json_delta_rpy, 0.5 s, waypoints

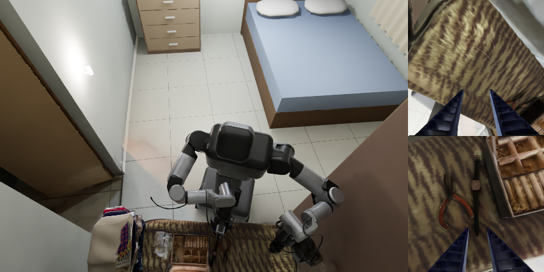R 336 -6 45, 57 1 -82, 2 -100 0, 32. L 349 282 137, 21 -3 -98, 82 -54 19, 46. Camera 646 -6 1478, -54 -15 -83, -26 97 0

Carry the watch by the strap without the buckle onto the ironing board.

{"right": {"position": {"x": 4.1, "y": 1.8, "z": -35.2}, "rotation": {"roll": -0.1, "pitch": 0.1, "yaw": 0.2}}, "left": {"position": {"x": 0.0, "y": -0.1, "z": 0.0}, "grip": 0.43}}
